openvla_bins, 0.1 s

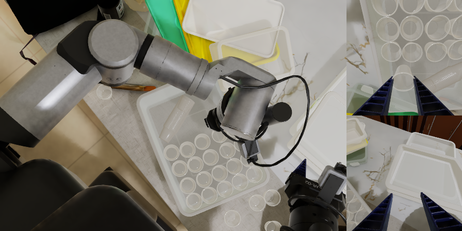R 336 120 780, 36 -60 71, 91 38 -15, 55. L 134 7 886, -1 16 99, -92 38 -7, 40. Camera 965, 0 -15 -99

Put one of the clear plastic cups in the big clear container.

128 128 128 128 128 128 137 129 128 131 128 128 128 92
